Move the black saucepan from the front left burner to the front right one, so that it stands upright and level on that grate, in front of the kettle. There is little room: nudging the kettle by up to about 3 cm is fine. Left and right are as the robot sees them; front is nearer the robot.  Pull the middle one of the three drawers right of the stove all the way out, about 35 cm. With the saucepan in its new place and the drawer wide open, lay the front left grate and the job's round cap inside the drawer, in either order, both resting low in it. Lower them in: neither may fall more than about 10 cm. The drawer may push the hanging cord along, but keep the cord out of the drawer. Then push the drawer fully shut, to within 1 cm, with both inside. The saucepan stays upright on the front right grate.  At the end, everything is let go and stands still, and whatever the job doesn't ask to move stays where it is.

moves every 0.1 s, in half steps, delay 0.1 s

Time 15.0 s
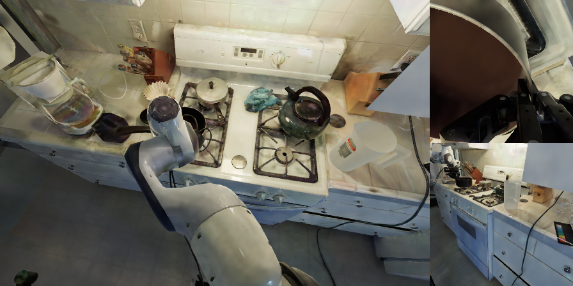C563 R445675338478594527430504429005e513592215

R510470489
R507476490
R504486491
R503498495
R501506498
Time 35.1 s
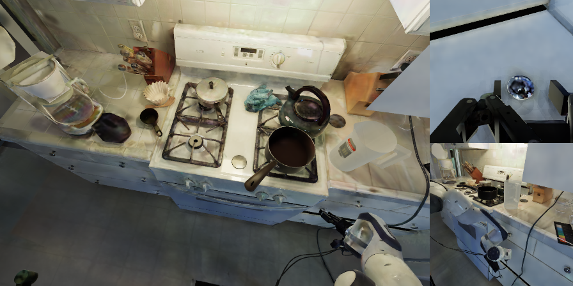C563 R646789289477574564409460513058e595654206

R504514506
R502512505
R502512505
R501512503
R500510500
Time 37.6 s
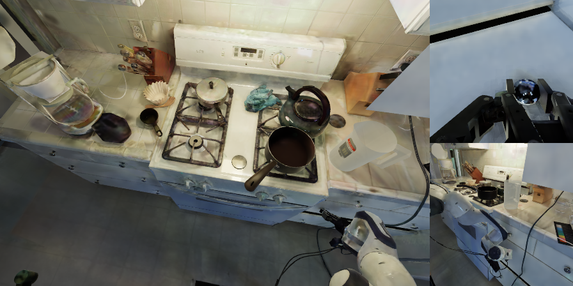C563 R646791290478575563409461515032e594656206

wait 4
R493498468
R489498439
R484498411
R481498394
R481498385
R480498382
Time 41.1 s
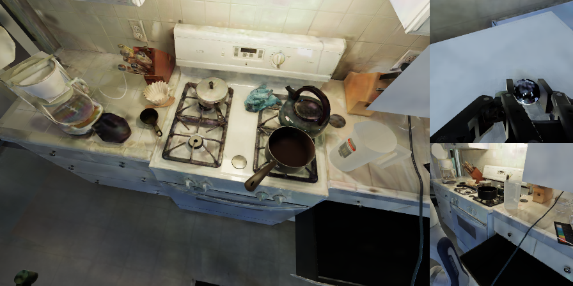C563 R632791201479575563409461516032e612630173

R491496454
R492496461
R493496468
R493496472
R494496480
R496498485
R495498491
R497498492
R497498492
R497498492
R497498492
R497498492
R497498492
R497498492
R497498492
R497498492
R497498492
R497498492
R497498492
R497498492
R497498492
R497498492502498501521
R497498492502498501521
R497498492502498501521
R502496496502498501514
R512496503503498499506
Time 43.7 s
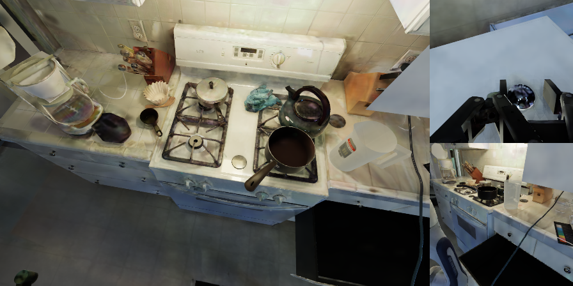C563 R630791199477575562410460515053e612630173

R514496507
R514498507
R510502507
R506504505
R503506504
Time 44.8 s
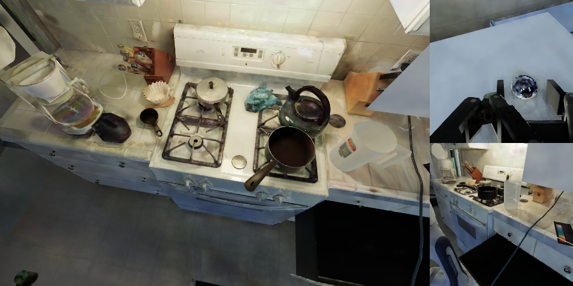C563 R637785198478575562409462514052e610623172

R538354476484498488500
R528340487476498485500
R520336494469496481500
R512336499463494480500
R507336503461494480500
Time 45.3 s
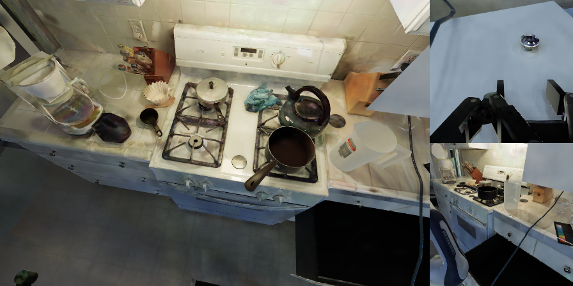C563 R646762195484583553405472516052e602605174

R505338503464494479500
R497340516466496478500
R490344526468498478500
R474356550474498481495
R463366569478500485495
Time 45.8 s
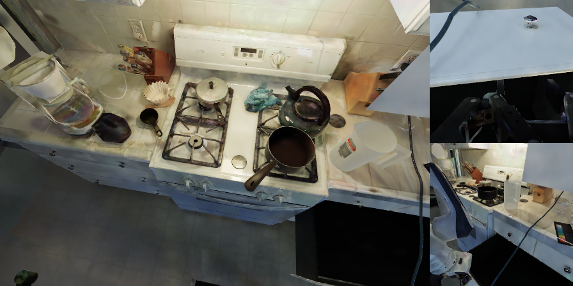C563 R650735200493594534402487516051e583584180

R453376582482500487492
R450384587483500485500
R450388589484500486493
R450390592484500486500
R460420561492502489500
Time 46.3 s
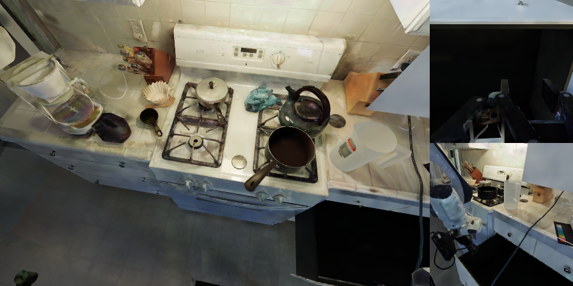C563 R644715218499598522401496514040e566572179

R473450529497504492500
R485478500500504496500
R494492484
R497496488
R495494496
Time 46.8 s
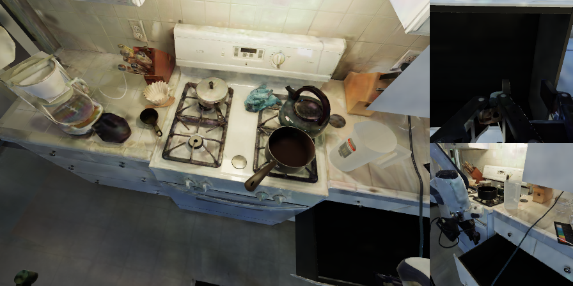C563 R642710222501598520401498515040e560568177

R495494502
R493492506
R496494505
R497496501
hold
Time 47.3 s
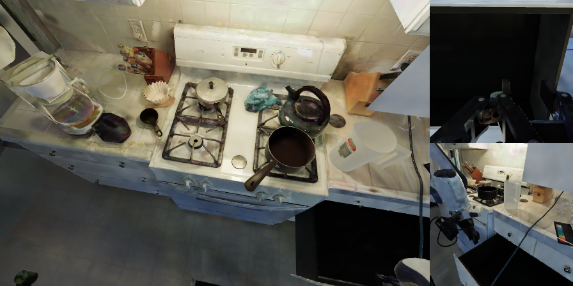C563 R641709222503598520401500515040e559568176

hold
hold
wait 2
R473478529
R444454558
R418430585503500499500
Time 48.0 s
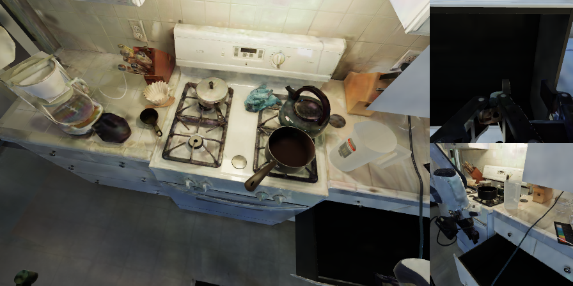C563 R639707224503598519401500515040e557567174

R401416597
R393410596506502501500
R394410590505502503500
R394412585505502504500
R396414581
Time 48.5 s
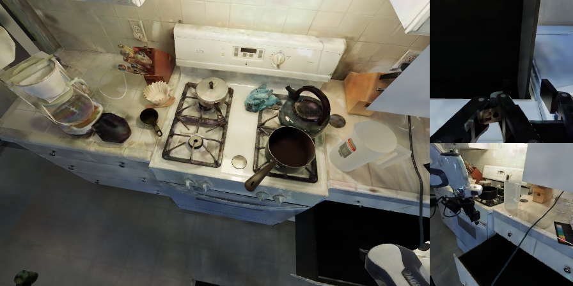C563 R622692244505598522401502515040e548563166

R397416582503500504500
R399420583
R401420584
R405420586500502504500
R407418589
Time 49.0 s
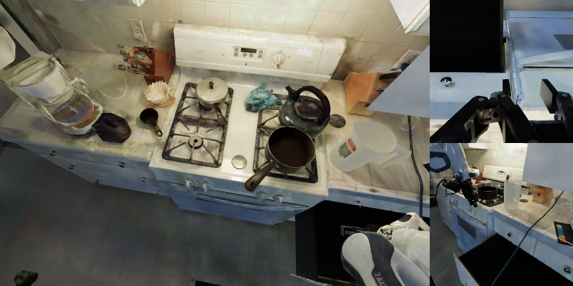C563 R603677261505597525401501515040e541561159

R409418590
R418432581
R427444572497500501500
R435454564
R455470545
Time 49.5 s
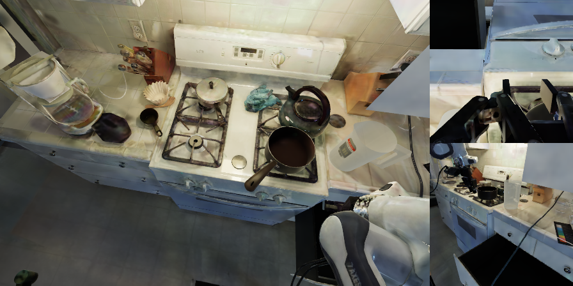C563 R587663276505596527401501515040e537560157

R453474544
R447476548
R436474556
R446482550
R444486553496500503500
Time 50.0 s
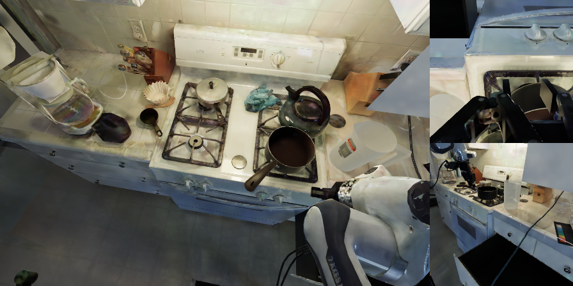C563 R576657284505596527401501515040e536560158

R441490556
R432490561
R445494552494500504500
R440498553494500504491
R437500554495500502491
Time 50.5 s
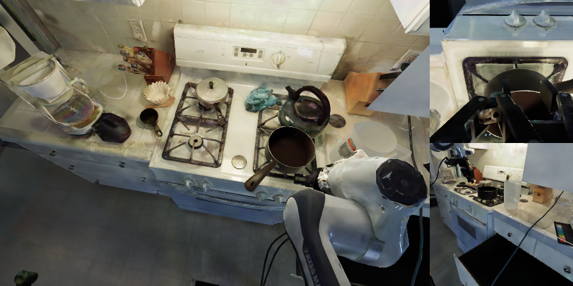C563 R565654292505596529401500515038e535561161

R428500559495500502493
R440502549495500502500
R435506549494500504496
R432508552494500504500
R423510557495500502500
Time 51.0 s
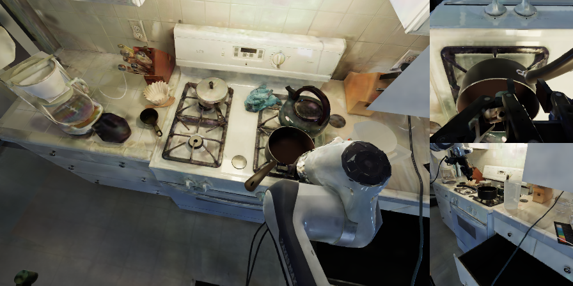C563 R553652299505595530401500515027e535561165

R438510548495500502500
R433514548495500502495
R431516549495500502495
R421518556495500502500
R434516546495500502500
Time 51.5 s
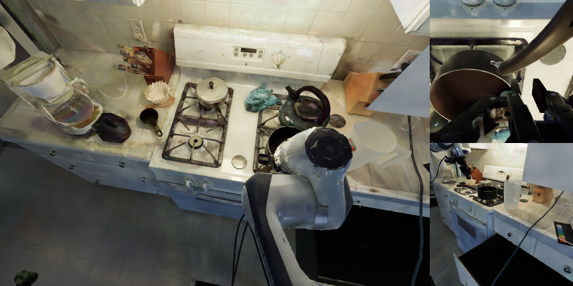C563 R540652306505595531401501515021e534562171

R431518549494500504495
R430518551495502502495
R421518556495502502500
R434518546493500501500
R431520547492500503495
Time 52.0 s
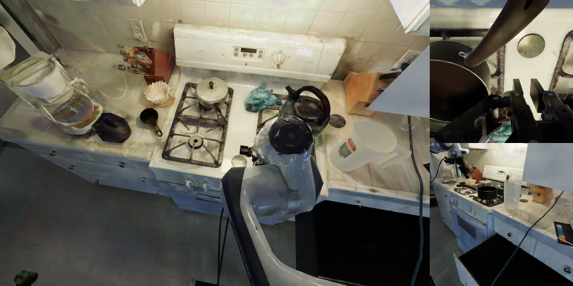C563 R527653313505595532401500515016e533564177

R428520550493500501495
R419520555495502502500
R432520546495502502500
R430522547492500503495
R428524550493500501495
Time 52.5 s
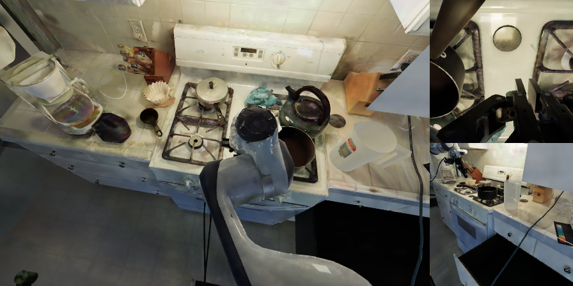C563 R514654320505595532401500515011e532567185

R421524556493500501500
R434524546493502501500
R431530549495502502495
R430534551495502502495
R423540557495502502500
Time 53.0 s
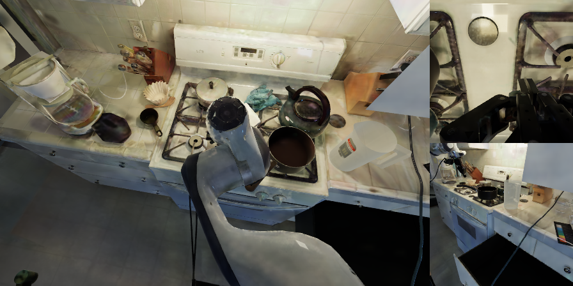C563 R502656327505594533401500515001e529571193

R437538545493500501500
R436546547493500501500
R436552552493502501500
R430558556493502501498
R443552546493502501498
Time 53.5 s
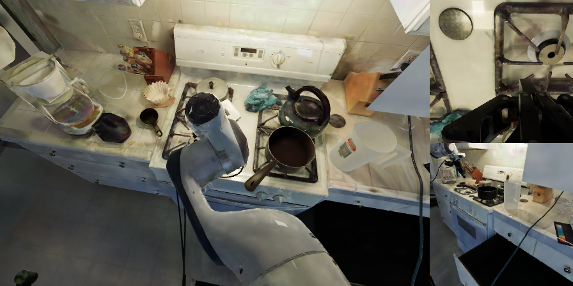C563 R490661334505594533401500515001e526576201

R444560549493502501498
R448568551493502501498
R447572552494502499498
R455566545494502499498
R461564541494502499498
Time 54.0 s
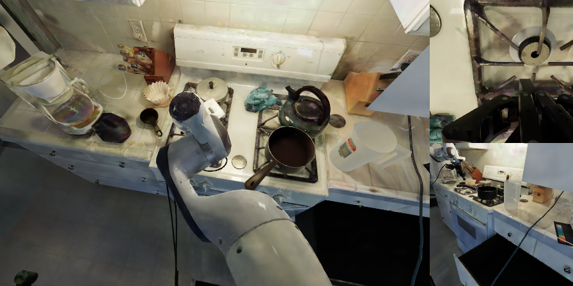C563 R480670341504594533401499514001e522584210

R468558536494502499498
R474554532494502499498
R477550529494502499498
R482546525492504498498
R486542520492504498498
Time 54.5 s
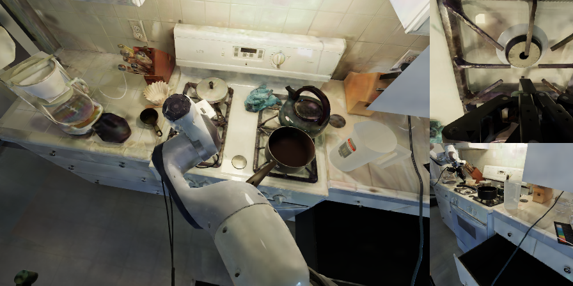C563 R474676345504594533401499514001e519591216

R487538518494502499498
R488536516494502499498
R489536515495502497498
R490536513495502497498
R493534510495502497498
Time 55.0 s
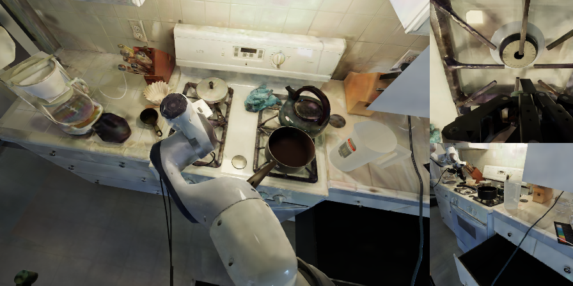C563 R472678348504594533401499514001e517595218

R497530507494502499498
R500528504494502499498
R501524503494502499498
R502524501494502499498
R502524501494502499498
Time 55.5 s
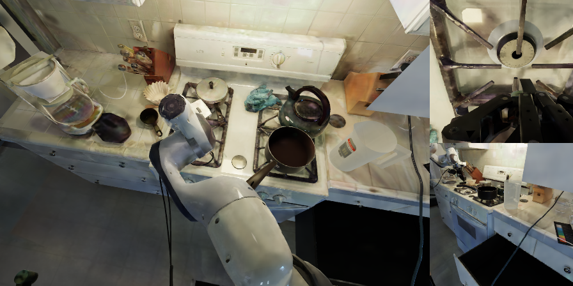C563 R472680349504594533401499514001e516597219

R499522502494502499498
R497516501
R497508501
hold
R498496499
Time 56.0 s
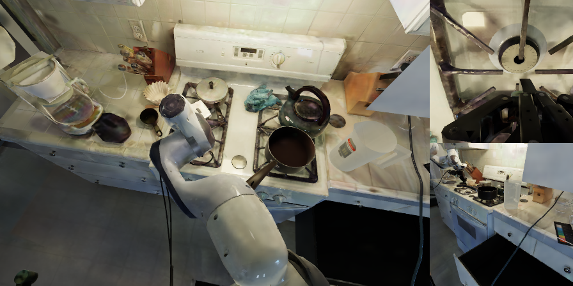C563 R472683349505595531401501515001e516599221

R499496497
R499498497
R500500496
R500500496
R500500496
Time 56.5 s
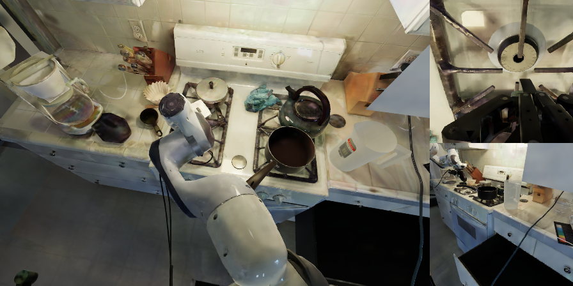C563 R472682349505595530401500516001e515600221

R500500496
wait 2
R503524504
R504546511500500500498
R502544510
R499552517
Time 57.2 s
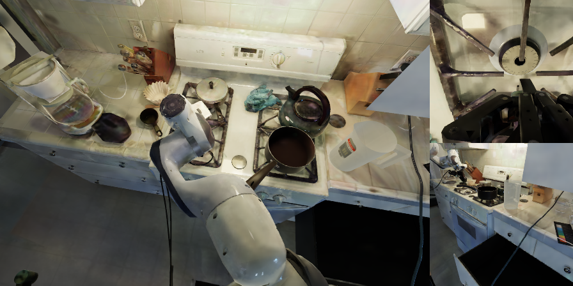C563 R472686349506596529401501516001e515601222

R496548522504502502498
R494544526
R493532525
R492528527505502503498
R492522527505502503498
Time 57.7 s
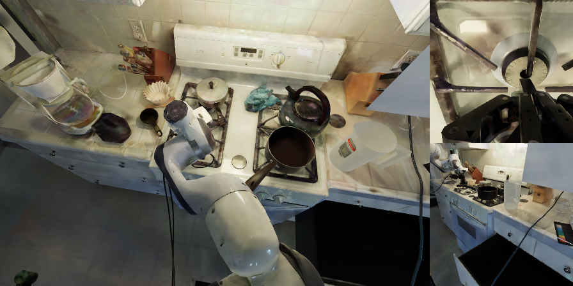C563 R473694350506596528401502516001e515605224

R493520525505502503498
R493516523505502503498
R493516523505502503498
R493516523505502503498
R493520523505502503498
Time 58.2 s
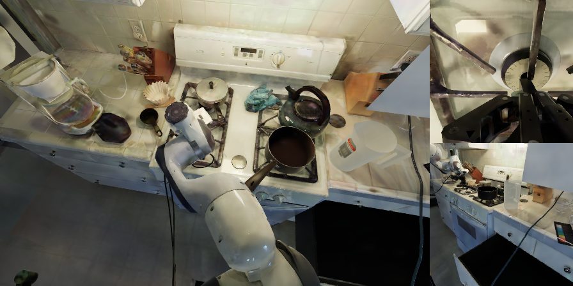C563 R473697351506596528401502517001e514607225

R493520523505502503498
R494516522505502503498
R492510521505502503498
R493504519505502503498
R493502519505500503498
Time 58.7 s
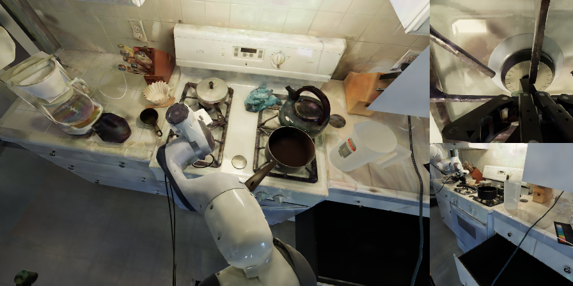C563 R473699352507596528401502517001e514609226

R494502517505500503498
R495504515505500503498
R496504514
R498504510
R499502506
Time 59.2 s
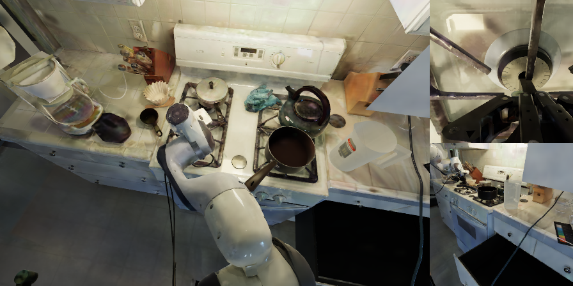C563 R472699353505595530401500517001e514610226

hold
hold
hold
hold
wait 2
R501498498500502500540
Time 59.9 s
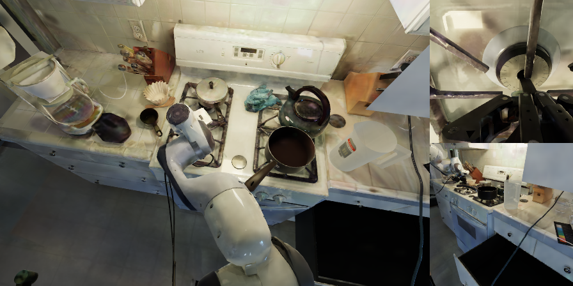C563 R472699354505595530401500517001e513611226

R501498498500500500540
R501498498500500500540
R501498498500500500540
R501498498500500500540
R501498498500500500540
